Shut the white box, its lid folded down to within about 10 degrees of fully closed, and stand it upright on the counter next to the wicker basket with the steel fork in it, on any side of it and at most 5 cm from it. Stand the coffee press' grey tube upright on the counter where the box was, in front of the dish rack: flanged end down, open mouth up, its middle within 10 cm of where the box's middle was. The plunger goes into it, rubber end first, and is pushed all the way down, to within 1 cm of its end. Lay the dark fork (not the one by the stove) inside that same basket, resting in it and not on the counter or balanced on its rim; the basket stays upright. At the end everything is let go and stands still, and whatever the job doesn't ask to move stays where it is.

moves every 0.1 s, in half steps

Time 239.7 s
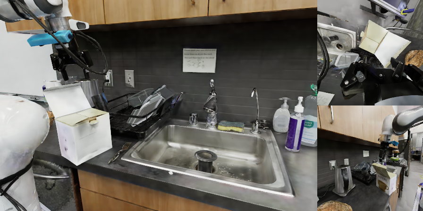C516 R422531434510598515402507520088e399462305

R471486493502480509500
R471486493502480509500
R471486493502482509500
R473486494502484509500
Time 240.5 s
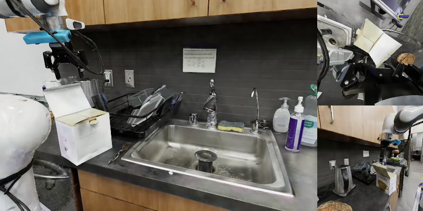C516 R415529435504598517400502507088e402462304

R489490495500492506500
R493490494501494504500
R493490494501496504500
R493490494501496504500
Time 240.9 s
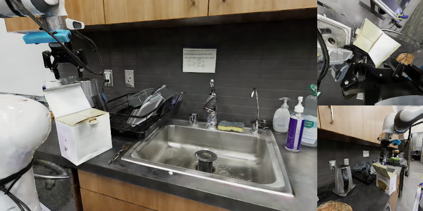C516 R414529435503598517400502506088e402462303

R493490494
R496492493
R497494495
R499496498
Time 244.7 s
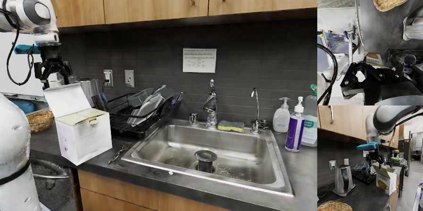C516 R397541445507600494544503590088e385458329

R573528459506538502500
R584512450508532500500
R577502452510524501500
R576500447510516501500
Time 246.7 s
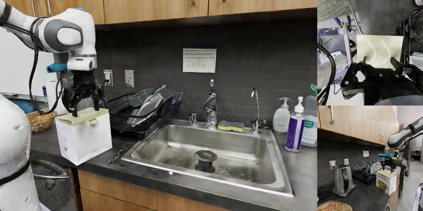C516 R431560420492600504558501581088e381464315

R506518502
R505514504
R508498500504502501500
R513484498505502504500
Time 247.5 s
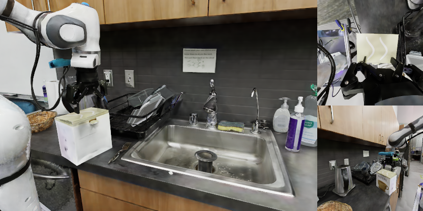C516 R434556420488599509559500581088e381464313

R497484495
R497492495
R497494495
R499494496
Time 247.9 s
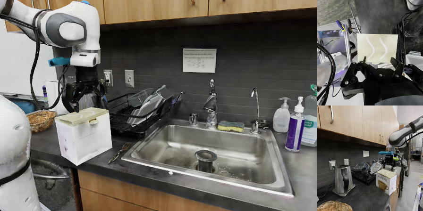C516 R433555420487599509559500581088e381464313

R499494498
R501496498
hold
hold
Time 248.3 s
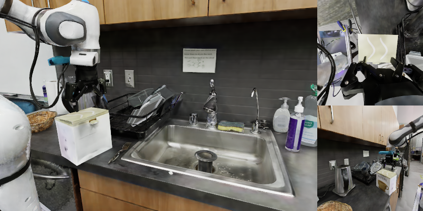C516 R433555420487599509559500581088e381465313

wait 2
R527502485503500509500
R552504472506502521500
R570506460508502529500
R578520456510502538500
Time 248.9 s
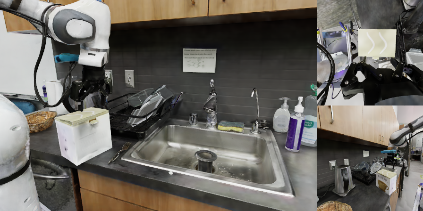C516 R438553416481597512560502580088e382464313

R578532456510500543500
R559532470506500535500
R542554485505500531500
R526574497507500527500
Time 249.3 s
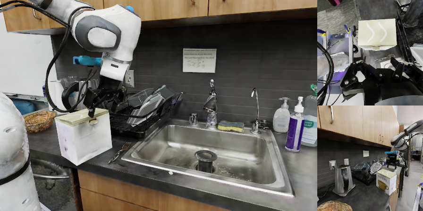C516 R448557410464591518560508579088e390459318

R513566504504498520500
R505580512504500516500
R494592515505500512500
R486604519505500512500
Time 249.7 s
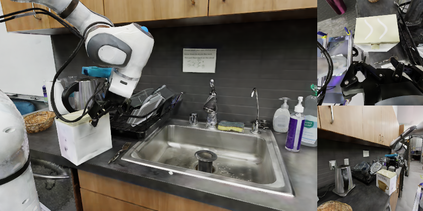C516 R449567411453586522559512580088e399455326

R486588512503500509500
R481592513503500509500
R481596515505502510500
R476600516505502510500
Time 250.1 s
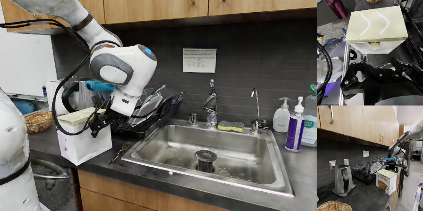C516 R446577414448581526559512580088e407453332

R470598518503500509500
R463592520500500506500
R459568527499496502500
R454548530499494498500
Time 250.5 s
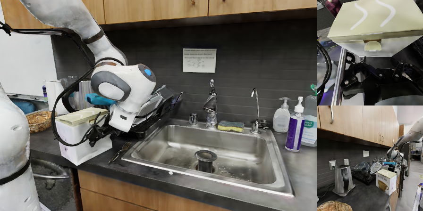C516 R442586417444578528559513580088e415452339

R448532535500490494500
R444522540500488492500
R432520547503484490500
R423520550503482490500
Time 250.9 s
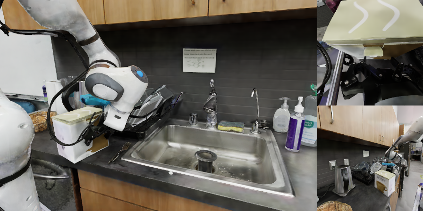C516 R434588424444578528555510583088e416453341

R414520552502484492500
R408520550500488494500
R426520539497494495500
R427522537495496494500
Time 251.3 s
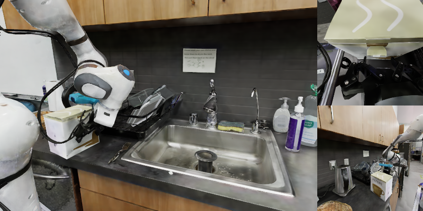C516 R423588431443578527550507586088e414453343

R424520540495500496500
R432520534493500496500
R424520538492502498500
R419520541492502498500
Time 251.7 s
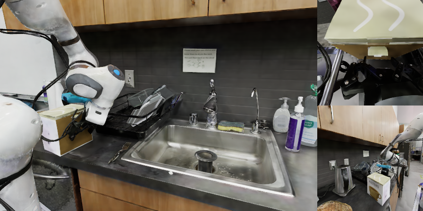C516 R413588437443578527549506587088e413453345

R429520535492502498500
R424520538491502495500
R419520541491502495500
R429520535491502495500
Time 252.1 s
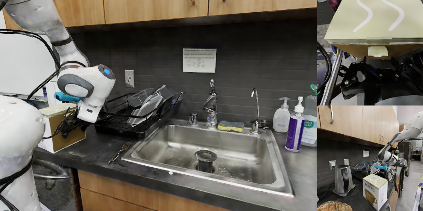C516 R404588442443578526549506587088e413453347

R422520537492502498500
R422520537492504498500
R434522533492504498500
R435522531493504496500
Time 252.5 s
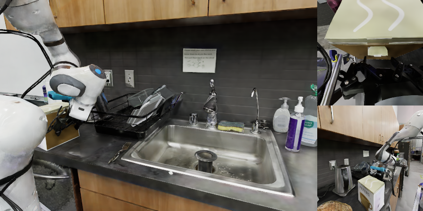C516 R395588447443578526548507587088e412453351

R441520529493504496500
R447520524493504496500
R452518521493504496500
R457518519495504496500
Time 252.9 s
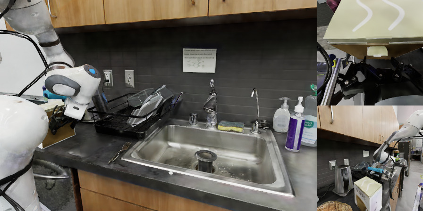C516 R388588451443578525548507587088e412454354

R462518516495504496500
R467518511495504496500
R470520510493504496500
R470518510493504496500
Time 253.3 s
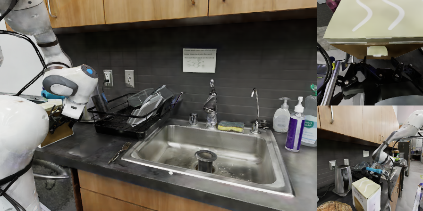C516 R386588453443578526548507587088e412454356

R468518509493504496500
R471518508495504496500
R475518505495504496500
R480518503495504496500
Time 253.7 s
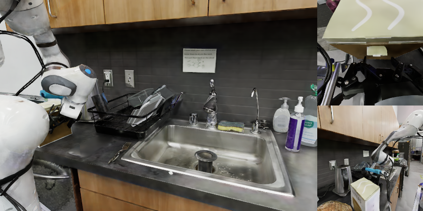C516 R384588454443578525549507587088e412454357

R484518499495504496500
R484516499495504496500
R484516499495502496500
R486514498495502496500
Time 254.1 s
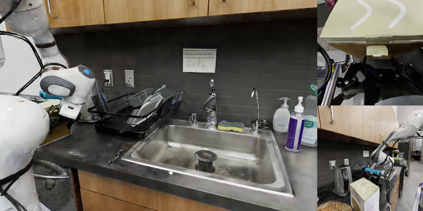C516 R382589454444579525549508587088e412455358

R490510499
R496506499
hold
hold
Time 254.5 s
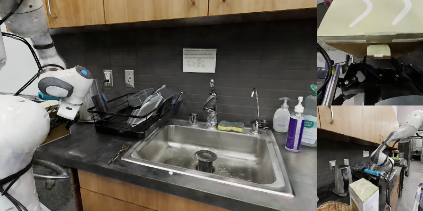C516 R381591454444579524550509586088e412455359

hold
R504498499
R504498499
R504498499
R504498499
R504498499
hold
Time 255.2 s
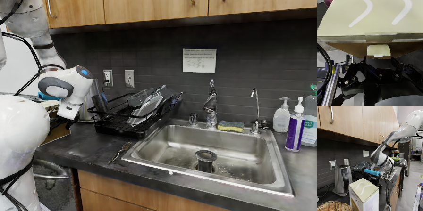C516 R381591454444580524550509586088e412455359

hold
R527490481500500500495
R548482464500500500495
R547482462
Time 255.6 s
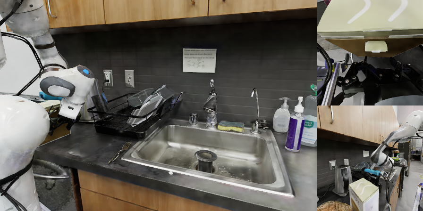C516 R384590454445580524550508586083e412455358

R555476448500498500500
R559474436502494499500
R561474435504480495500
R559474434507466490500
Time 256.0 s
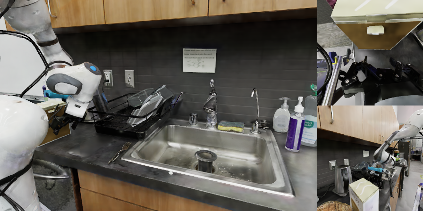C516 R392588449446581523548508587083e412454353

R556476439510456486492
R552478444513450485492
R551482446513448485494
R553484447513446485500
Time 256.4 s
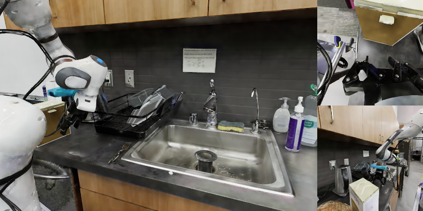C516 R400585444449585515529501596075e411453347

R553484449513446485492
R552482451513446485492
R549480454513446485494
R549480454513444485500
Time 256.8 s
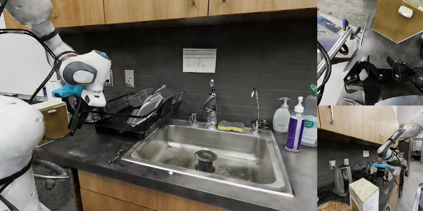C516 R409584438455589507504495600067e411453344

R550478457512444487492
R550478457512444487492
R552478459512444487494
R550478458510444486500
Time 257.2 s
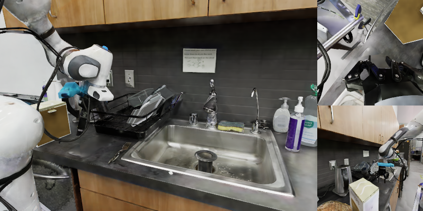C516 R418582433464593500474490596059e410453340

R550478458510444486492
R550478458510444486492
R550478458510444486494
R550480457510444486500
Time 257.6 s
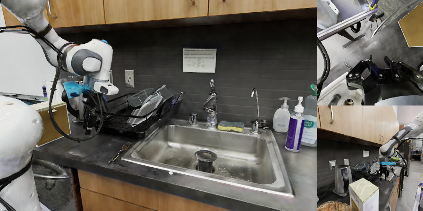C516 R426579430474596496450490586051e408453336

R549480454510444486492
R550482450510444486492
R549484448510444486494
R549486446510444486500
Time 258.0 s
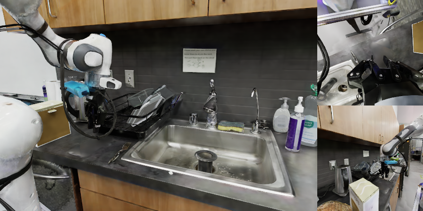C516 R434577426484599495429492570042e406453332

R549486448511442484490
R548488450511442484490
R547494455511442484492
R547498462511444483500
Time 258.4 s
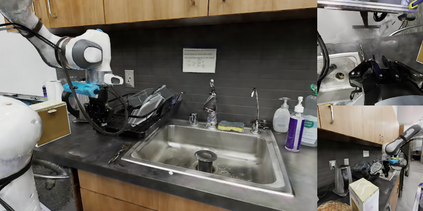C516 R442575421493600496413496549032e404454326

R558512465510452486500
R565524469510460488500
R554524474506470493500
R547532483505480497500
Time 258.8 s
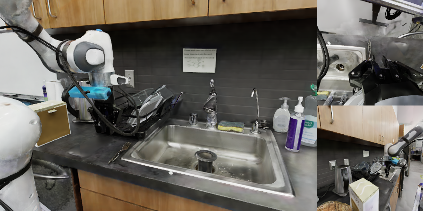C516 R451576418501600499406501535032e403455325

R536536492502486501500
R532542497501490502500
R530542498499490502500
R525538499499492504500
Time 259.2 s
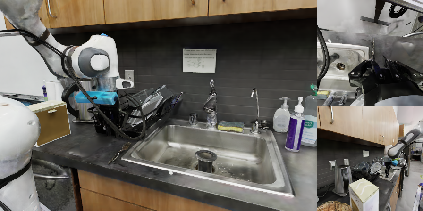C516 R455579418501600500406501533032e405454328

R523532500499492504500
R521526500499492502500
R520522502499492502500
R520520502501492502500
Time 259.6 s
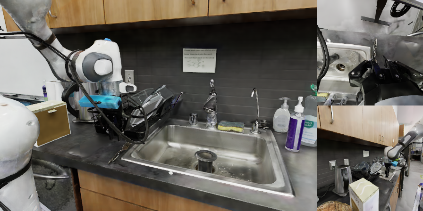C516 R457583419501600500406501533032e408453332

R520520502501492502500
R516516501501492502500
R513512500499492502500
R508508500499492502500
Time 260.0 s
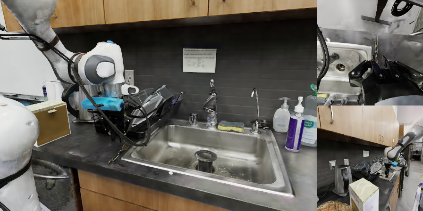C516 R459585419501600500405501533032e409453334

R506506500499492502500
R504506499499492502500
R505506497499492502500
R505506497499494502500
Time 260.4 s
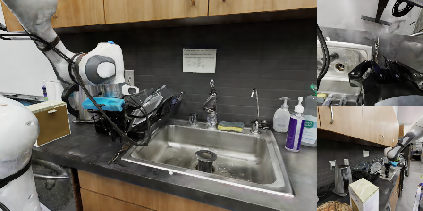C516 R459585419501600500405501530032e410453334

R504504499
hold
hold
hold
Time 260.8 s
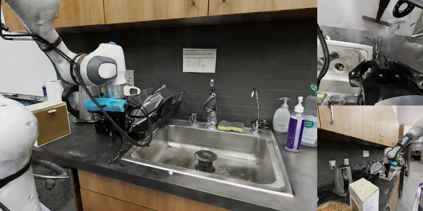C516 R460586419501600499404501529032e410453335

hold
hold
R495526503
R493552504
R491566502
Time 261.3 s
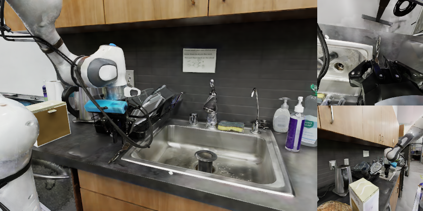C516 R460588420501600500404501529032e412453337

R488570499
R488560497
R490546497
R490530497
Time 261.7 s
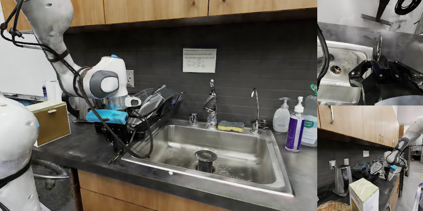C516 R460597420500600500404500529032e417453344

R490516497
R491506495
R500500500
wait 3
R496500499500500500492
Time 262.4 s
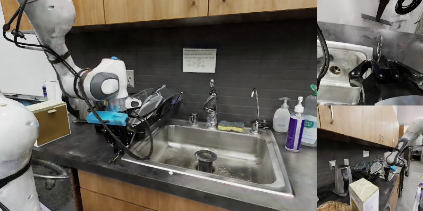C516 R460598420500600500404500529031e417453346

R494500498500500500492
R494500498500500500470
R492500498500500500476
R492502498500500500479
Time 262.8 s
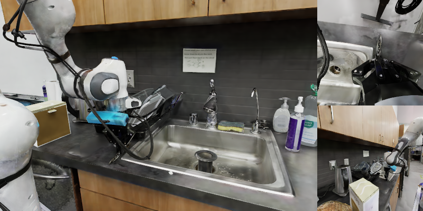C516 R460598420500600500404500529011e417453346

R492502498500500500489
R492502498500500500489
R492502498500500500489
R492502498
R492502498
R492500498
R492500498
R492482498
R492462498
R492428493
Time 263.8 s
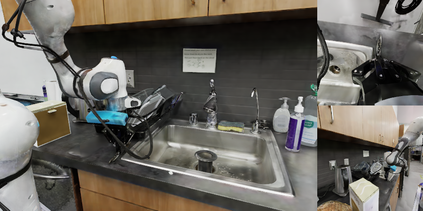C516 R459597420500600500404500528011e416453344

R493396488
R485368487
R476354489
R449358497
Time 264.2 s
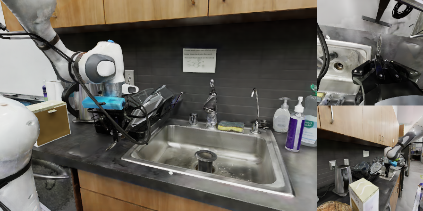C516 R458582419500600499404501528011e408453332

R426366503
R403378509
R392386512499502502490
R422416508
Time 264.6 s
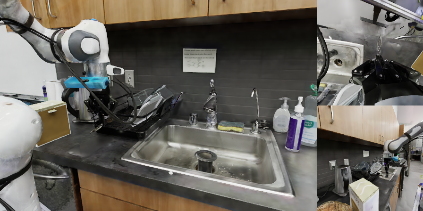C516 R446568420500600500404500527011e401456319

R455444503
R484468499
R496482499497506503490
R498486499497506503490
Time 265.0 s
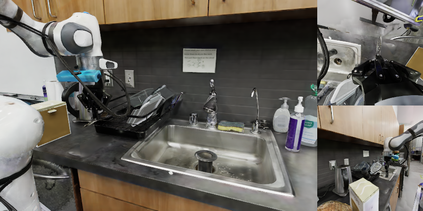C516 R441562421501600500404501526011e399458314

R499486502
R501488502
R502492501
hold
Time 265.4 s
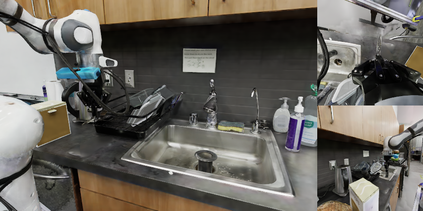C516 R440561421500600500404500528011e399458314

hold
hold
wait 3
R475496515
R450490529
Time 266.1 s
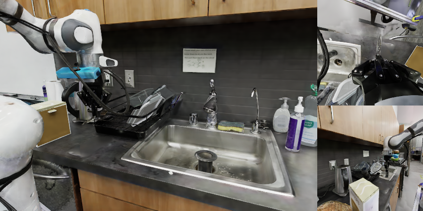C516 R440560421499600500404500529011e398458315

R425482542
R437486536
R432484538
R429484542
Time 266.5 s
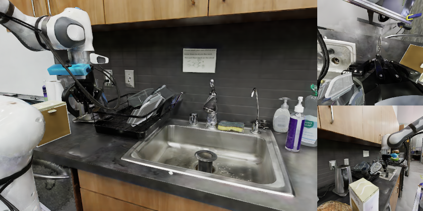C516 R430558426500600500404500528011e398458316

R419480547
R437486538
R434484539
R431484542
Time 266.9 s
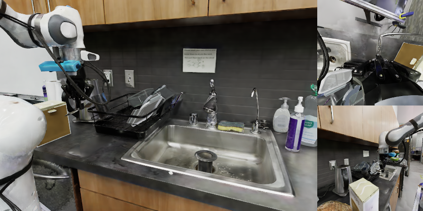C516 R421555432500600500404500528011e399457318

R419480547
R437486538
R432486538
R429486542
